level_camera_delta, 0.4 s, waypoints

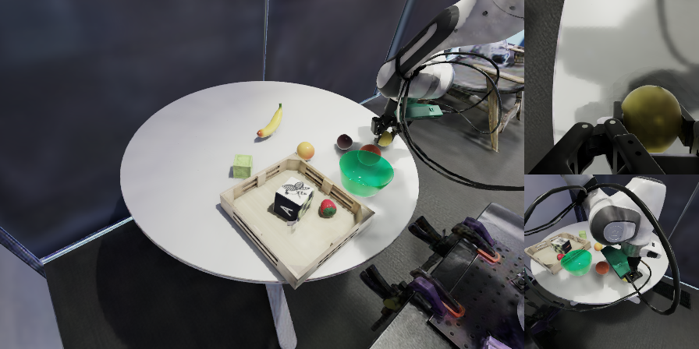R 453 570 763, 0 100 0, -99 0 -15, 50. Camera 593, 2 70 71, 100 -3 0

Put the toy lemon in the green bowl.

R497453495500500500460
